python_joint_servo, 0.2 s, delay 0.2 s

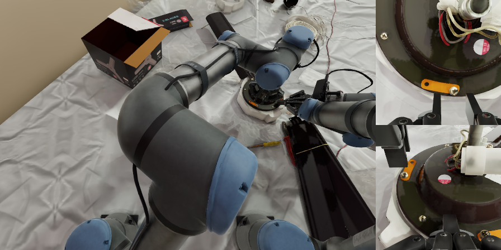R joints -116 -117 -117 -32 145 274, 521 -410 81, 40 72 -57, 88 -48 1, 0. L joints -127 -129 -68 -72 90 -12, 512 -304 108, 0 0 -100, -44 -90 0, 25. Camera 70 -3 750, 45 0 -89, 1 -100 0
right.servo_j([-2.026, -2.046, -2.035, -0.554, 2.539, 4.779])
right.gripper.move(0.000)
left.servo_j([-2.216, -2.256, -1.193, -1.263, 1.576, -0.202])
left.gripper.move(0.025)

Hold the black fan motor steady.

right.servo_j([-2.024, -2.050, -2.037, -0.557, 2.530, 4.780])
left.servo_j([-2.219, -2.277, -1.197, -1.238, 1.574, -0.219])
left.gripper.move(0.026)
